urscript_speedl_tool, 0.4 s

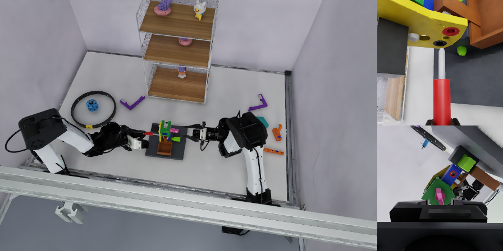R -13 1095 668, -99 0 10, -9 57 -82, 34. L -195 1134 679, 73 45 52, -8 81 -58, 14. Camera 1202, 1 84 54, 100 -1 0

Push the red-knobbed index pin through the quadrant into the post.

speedl(in_tool([0.000, 0.000, 0.000, 0.00, 0.00, 0.00]), a=5) # right
rq_move(166) # right
speedl(in_tool([0.001, -0.002, 0.004, 0.02, 0.02, 0.03]), a=5) # left
rq_move(255) # left
